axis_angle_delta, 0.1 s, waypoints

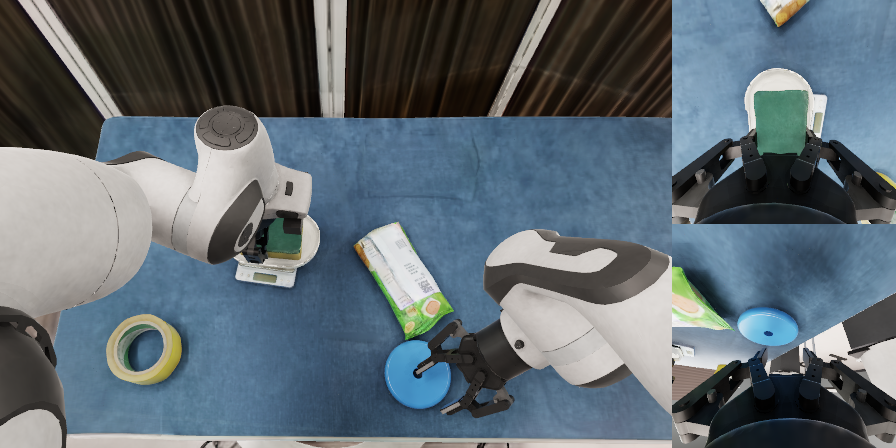R 260 -163 57, -35 61 -71, -84 -54 -5, 56. L 502 121 46, 0 1 -100, -100 7 0, 63. Camera 184 -13 848, 39 1 -92, 3 -100 0

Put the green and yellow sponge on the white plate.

right position: -0.3 0.3 -2.5; rotation: 0.58 0.38 0.72 0.8; gripper: 5.6
left position: 0.5 0.0 -1.0; rotation: -0.15 -0.06 -0.99 0.6; gripper: 6.3
